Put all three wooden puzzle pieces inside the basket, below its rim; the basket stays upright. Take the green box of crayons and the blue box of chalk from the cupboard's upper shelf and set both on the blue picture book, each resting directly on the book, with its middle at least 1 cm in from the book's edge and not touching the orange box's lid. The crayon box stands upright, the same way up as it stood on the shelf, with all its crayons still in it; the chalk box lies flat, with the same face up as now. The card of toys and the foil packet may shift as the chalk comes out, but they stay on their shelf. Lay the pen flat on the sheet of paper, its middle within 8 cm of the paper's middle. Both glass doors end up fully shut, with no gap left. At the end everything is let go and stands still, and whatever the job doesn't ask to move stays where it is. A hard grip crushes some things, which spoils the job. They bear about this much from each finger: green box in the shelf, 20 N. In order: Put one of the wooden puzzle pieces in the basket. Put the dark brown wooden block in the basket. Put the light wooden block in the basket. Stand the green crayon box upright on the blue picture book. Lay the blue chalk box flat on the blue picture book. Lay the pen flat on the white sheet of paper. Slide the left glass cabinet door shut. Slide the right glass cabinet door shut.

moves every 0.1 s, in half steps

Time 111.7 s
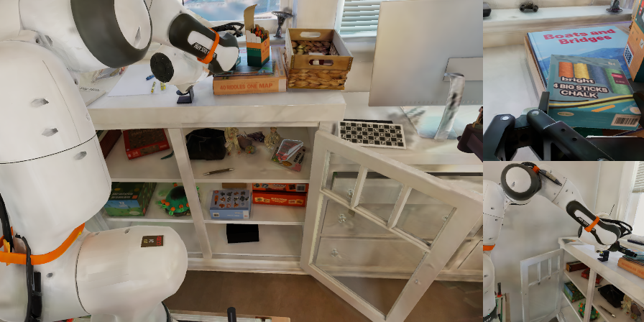C540 R477595496533532589594500465081e443522346

R508504521
R507502519
R508502518
R508500518
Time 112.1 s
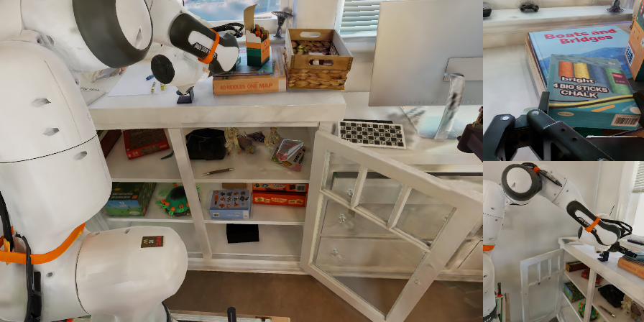C540 R477595496533532589594500465081e444522346

R507500517
R507500517
R507500517
R507500517
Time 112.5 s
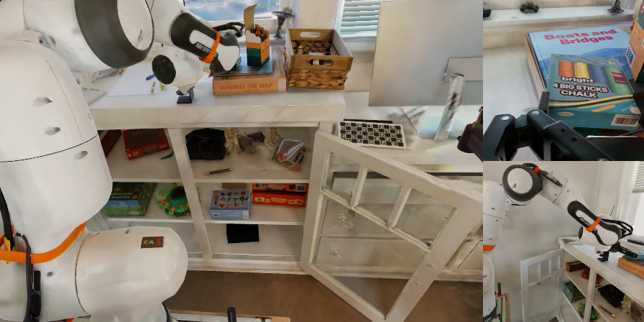C540 R478596497533531589594500466081e444523347

R505500513
R501498506
R497498502
R496498498
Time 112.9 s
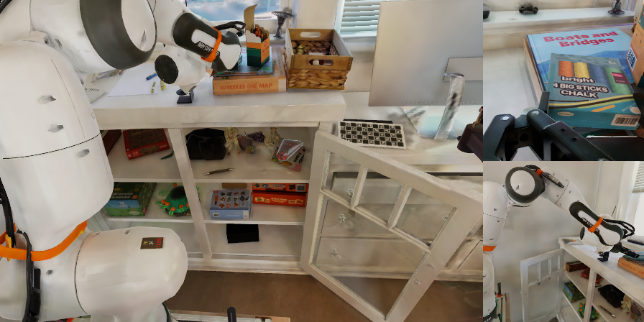C540 R479596499532531589594500466081e444524349

R495498496
R498498497
R498498497
R498498497
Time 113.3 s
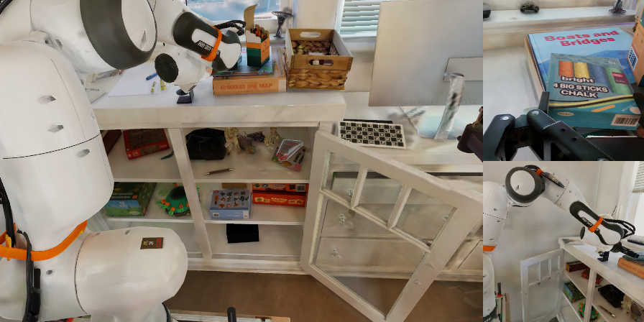C540 R478596499532532589594500466081e444524349

R498498497
R498498497
R498498497
R498498497
R498498497500500500514
R498498497500500500507
R498498497500500500507
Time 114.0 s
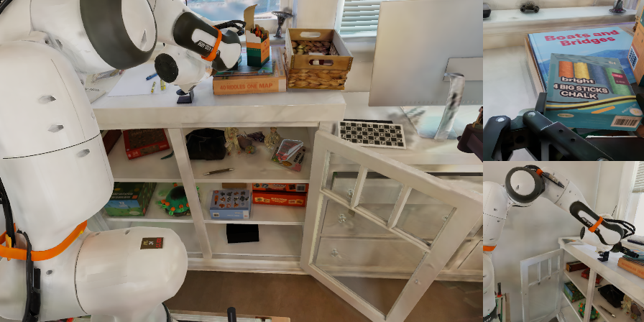C540 R478596499532532589594500466087e444524349

R500496496
R501498497
R501498497
hold
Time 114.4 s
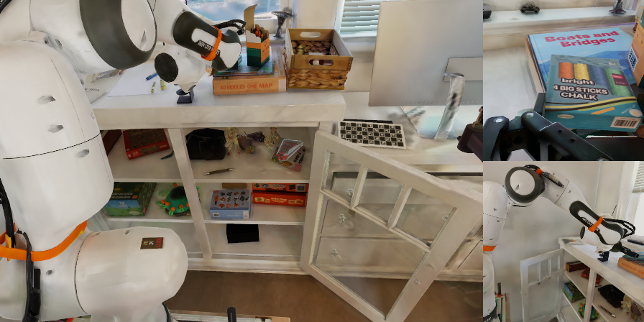C540 R478595499532532589594500466088e444524349

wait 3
R501478497
R501454497
R501422497
R502396499
R500414472496504500500
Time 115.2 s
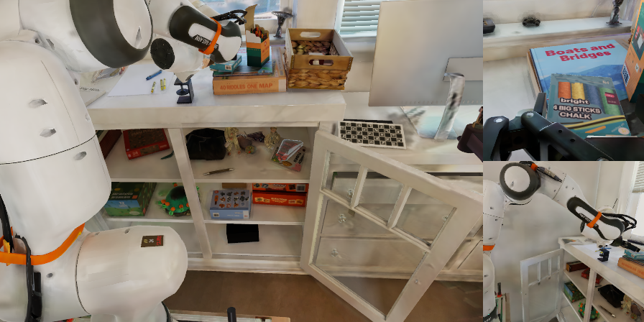C540 R478585498532532589594501466088e444522345

R500442444490508503500
R500472428486510504500
R501502409484510505500
R501518395482512506500
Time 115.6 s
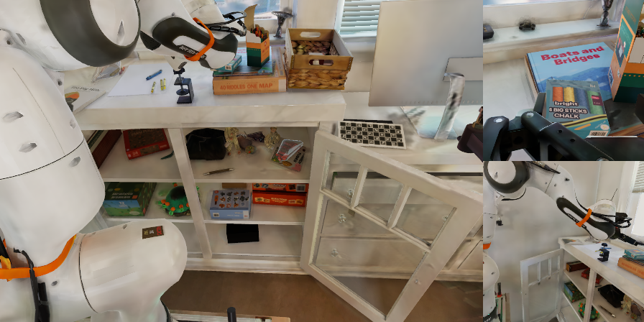C540 R477578491534537587593501463088e444518337

R505524386482512506500
R508520403486512504500
R507520401486514504500
R507520396484514505500
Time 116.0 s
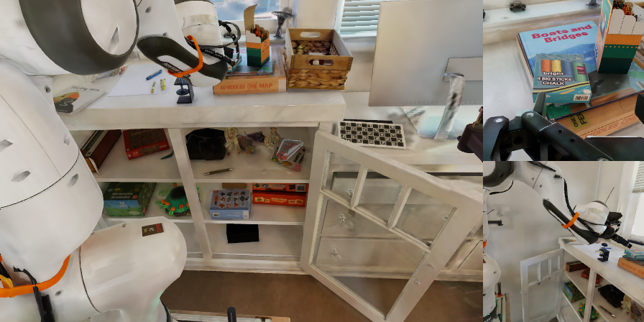C540 R477580477535545582591503459088e448513324

R507522389482516506500
R506518406485514502500
R505522402483514503500
R504530400481514504500
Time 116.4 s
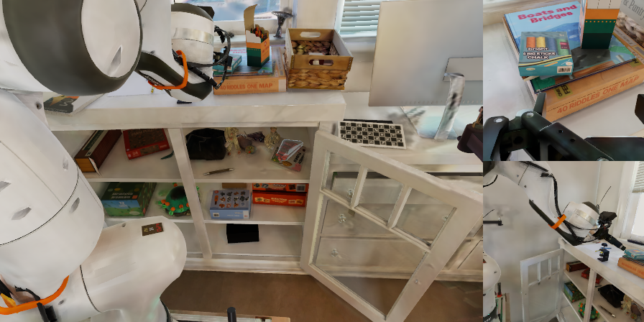C540 R477583465538551577589503454088e452512312

R505536393480516505500
R506532411483514503500
R509544416486514504469
R511558420488514503469
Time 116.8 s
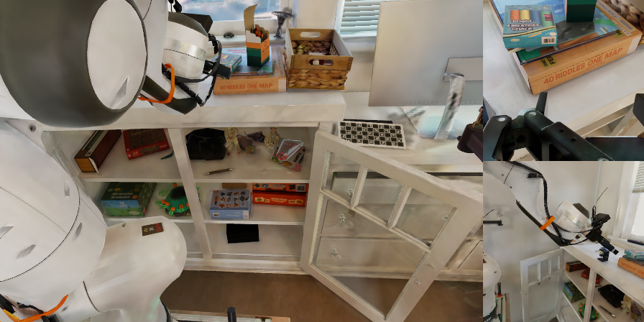C540 R477587454540556572587502450080e455512302

R515572418488518503472
R515558434489516502483
R518564448493516500493
R523570459499516498500e483496510
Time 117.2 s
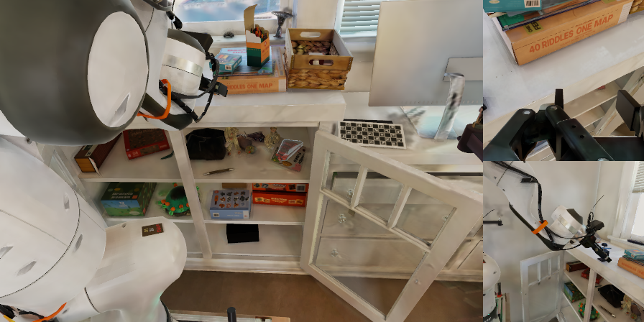C540 R476597445542560567584501446057e456512298

R525586463501518497500
R525574472498516497500
R524582481498516497500
R526586489500518496500
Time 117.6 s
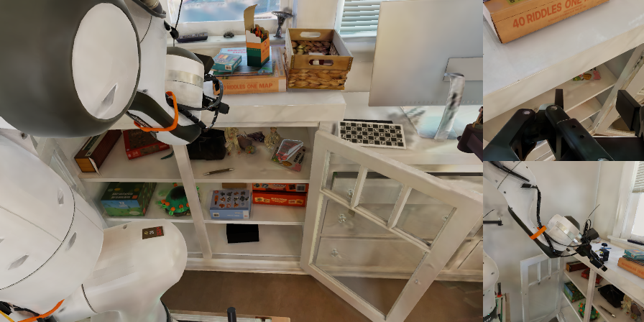C540 R477606441545560566582502443057e455512300

R527596491500518496500
R528582496500516496500
R524584498499516494500
R521586500499516494500
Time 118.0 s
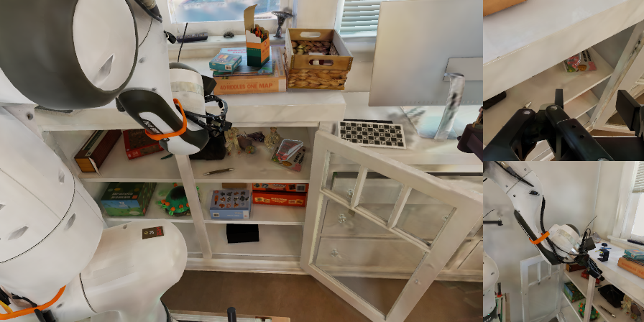C540 R479620438549561563578502438057e452511308

R516596500501516495500
R513580502501514495500
R507582505501514495500
R502584508500514493500
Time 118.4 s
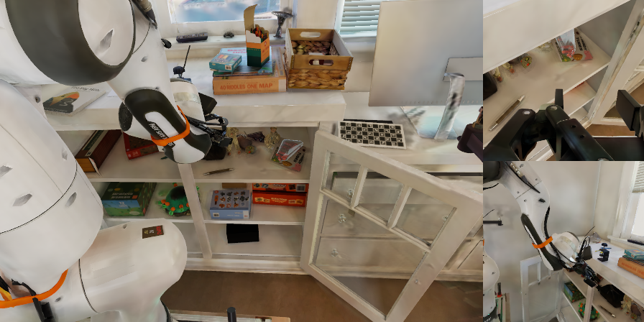C540 R478631436551561560575502434057e449512317

R497590511502514492500
R499576514502510492500
R492578518503506494500
R486578524503502494500
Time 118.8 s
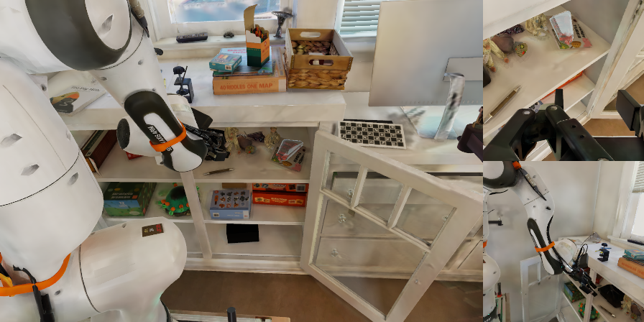C540 R475644435554561558573501431057e444514328

R481584527503498494500
R486570527503498494500
R479570528501498495500
R472572532503498494500
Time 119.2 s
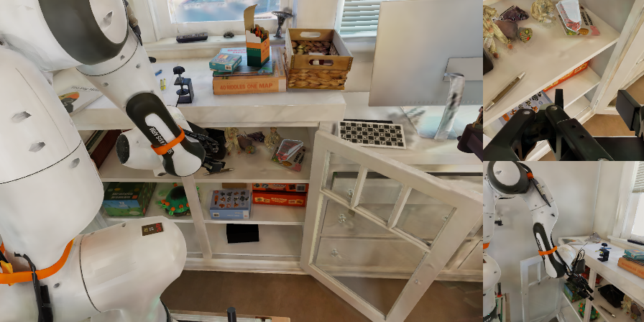C540 R470654435552562559574501433057e439518337

R465578535503496494500
R472566532503496494500
R468570532503496494500
R466572533504496495500
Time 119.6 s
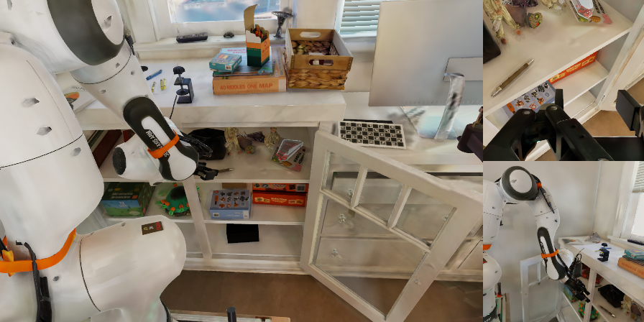C540 R463664436551562560576501435057e434522345

R457578534504496495500
R468566532504498495500
R466570533504498495500
R462574534504496495500
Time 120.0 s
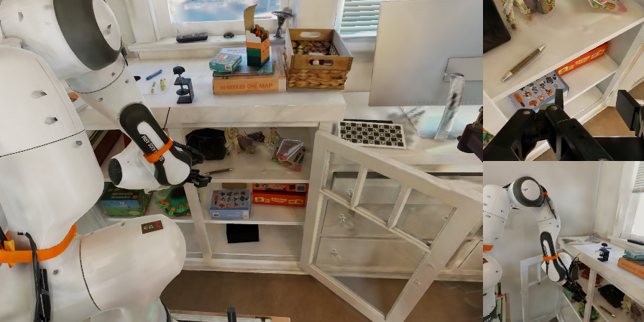C540 R455673438549562561578501437057e429528352

R457580534504496495500
R467568531504496495500
R474574543504496495500
R481578555504496495500
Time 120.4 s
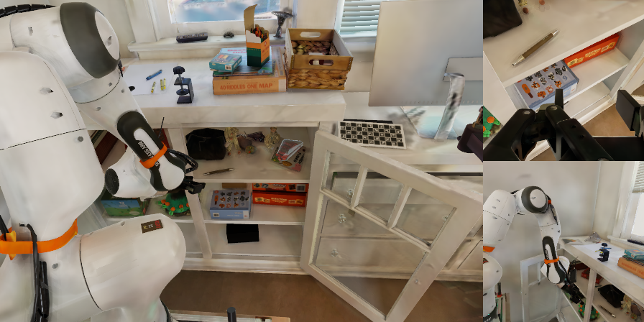C540 R449682440547562562579500439057e424534358

R484586567504494495500
R492572558504496495500e487572561
R511566567505496497500e501572562
R532558579
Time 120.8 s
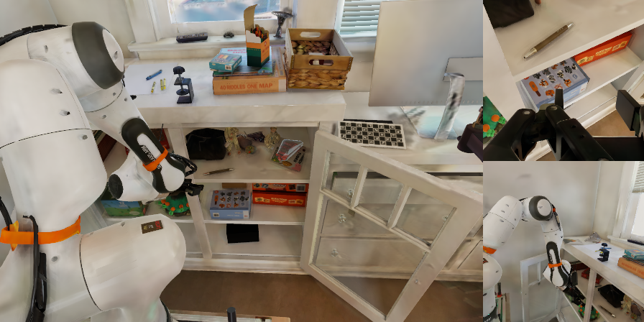C540 R446690447546562564581500442057e422542365

R549552592503498498500
R544544579
R545546578
R545546581498496501500
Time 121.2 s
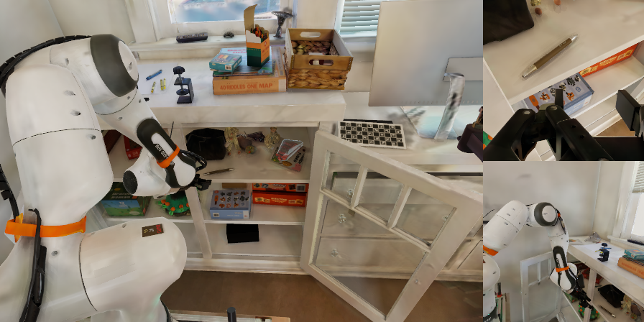C540 R452693457546560565581501442057e424549371

R549546585498494501500
R546544575497494499500
R544542567
R537540560
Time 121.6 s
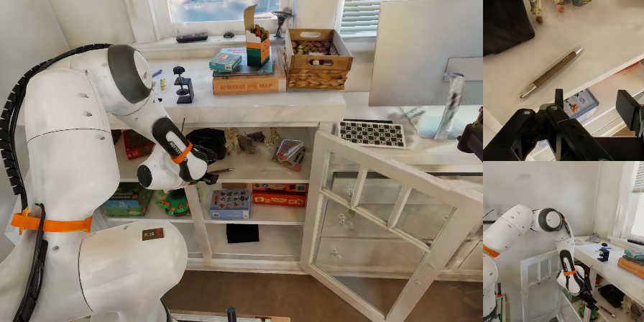C540 R458696466545560566582502443057e428554375

R532538555
R529534550496494498500
R527532542496494498500
R526530536
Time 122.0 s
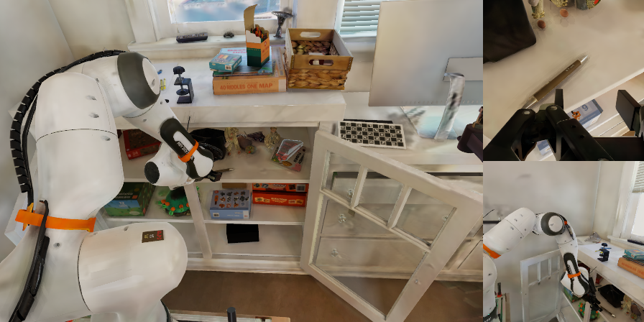C540 R461698472544561567583501444057e430558377

R525528532
R522526529
R525524534
R526522540
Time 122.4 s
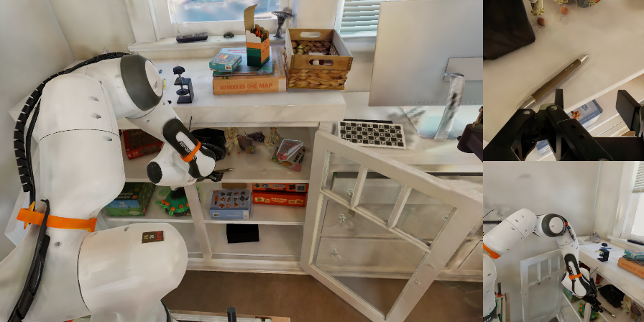C540 R461700472543561566584501445057e431560378

R527520542
R527518542
R527516542
R527516542
R527516542
R527516542
R527516542
R527516542
R527516542
R527516542
R527516542
R527516542
R527516542
R527516542
R500500500500500500500
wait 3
R503504470
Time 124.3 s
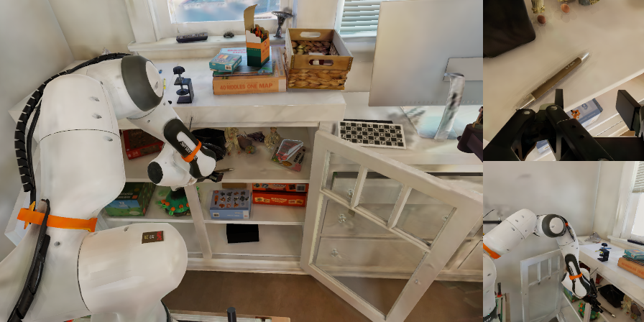C540 R461700472542562566584500446057e431560378

R505508441
R506508427
R509504412
R508500407
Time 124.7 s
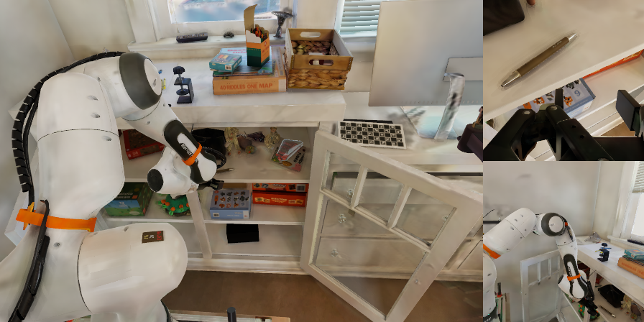C540 R462703464542564565584500446057e431558377

R508496414
R505490441526530529500
R504484467546560559500
R504482486560582583500
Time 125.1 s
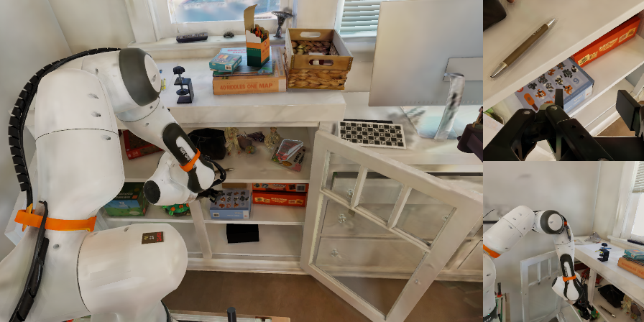C540 R461705454542563565571522433057e433555376

R511482496566594594500
R517484497568598597500
R517486497569600599500
R513490495569600599500
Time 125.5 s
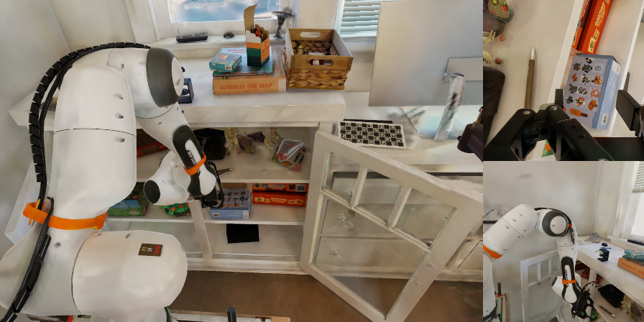C540 R462703454542563565510568427057e444553375

R510492494570600600500
R510492494570600600500
R510494494570602600500
R513496495568602601500
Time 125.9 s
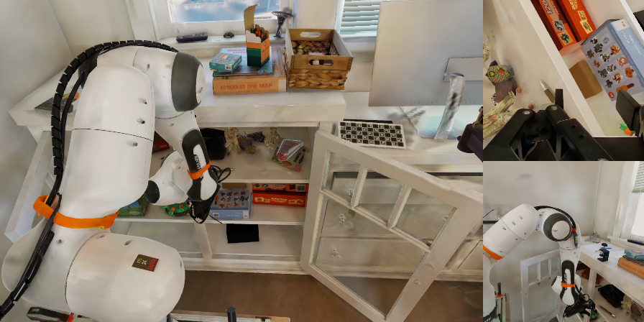C540 R462702454542564565440573467057e454553374

R512498493568602601500e588514488
R512504493567600600500
R514510492567602600500
R516516519550576575500
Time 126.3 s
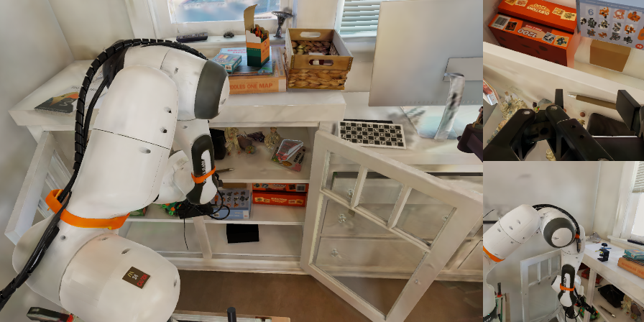C540 R463700454542564565409533526057e465553372

R515520547534550547500
R517522573522532529500
R516524590517524520500
R512528569510518513500
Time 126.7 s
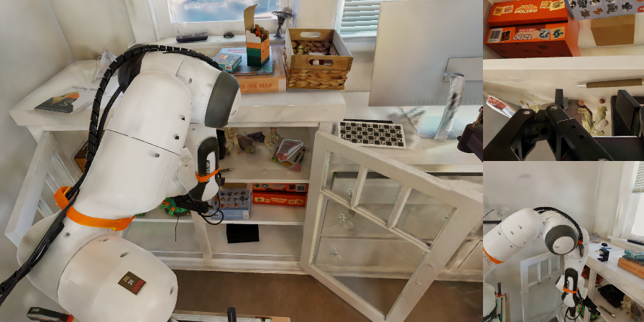C540 R464699463542562567411513544057e469557373

R512536560505516513500
R512540553503516512500
R513538550503516512500
R512536537500512512500
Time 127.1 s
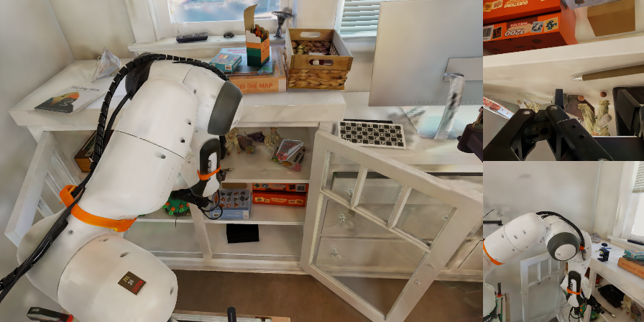C540 R465700471543561567413508548057e470562374

R511534531499512510500
R511534526499510510500
R511532526498510508500
R510532522498510508500
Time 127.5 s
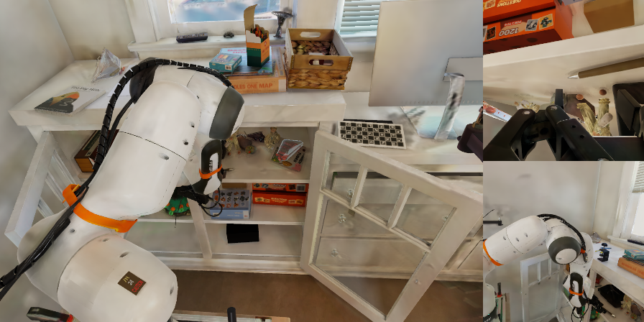C540 R465701476542561567414504551057e471565376

R511532519498510508500
R510532517498510508500
R510532517498510508500
R511532515497510506500
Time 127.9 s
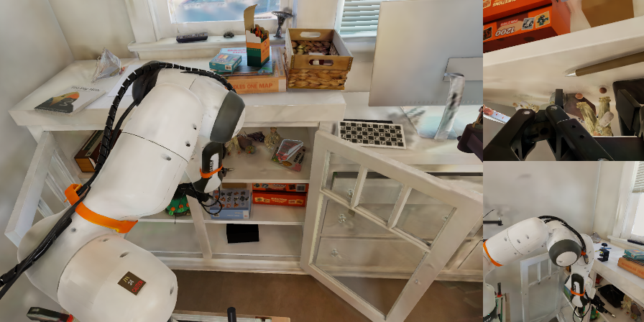C540 R466701479542561567415501552057e471567376

R509530508497508506500
R509530504496506505500
R509530499495506503500
R508528498495506503500
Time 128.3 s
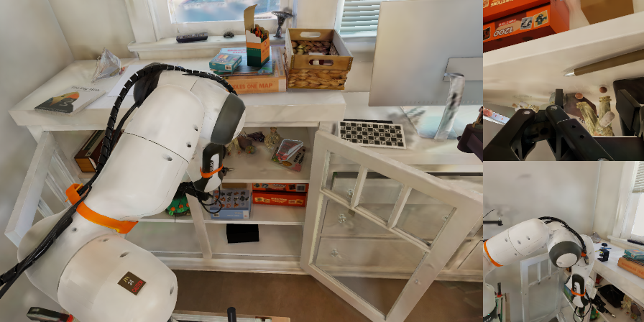C540 R466701480542561567415500553057e471568376

R507528496495506503500
R507528496495506503500
R505526497497504502500
R504518500
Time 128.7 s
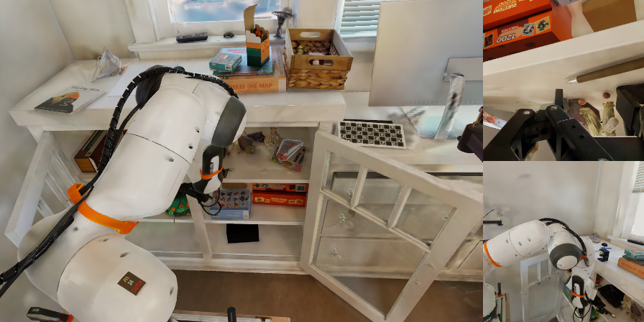C540 R466704480543562566417500555057e471570377

R504510500
hold
hold
R500494500
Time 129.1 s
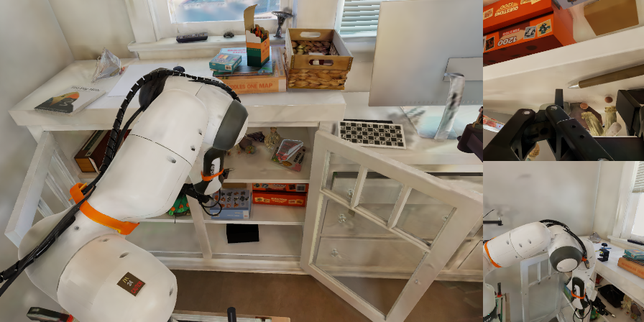C540 R467705480543563565417500555057e472571377

R497496499
R499496498
R499496498
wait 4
R501504518
R504508535
R505514548
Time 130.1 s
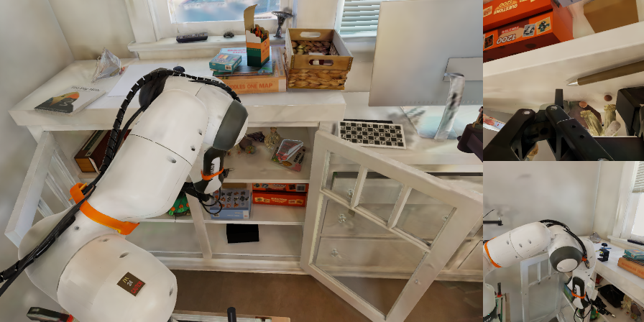C540 R467704482543562565417500555057e472572377

R502520552
R499526542
R498534532
R497536523
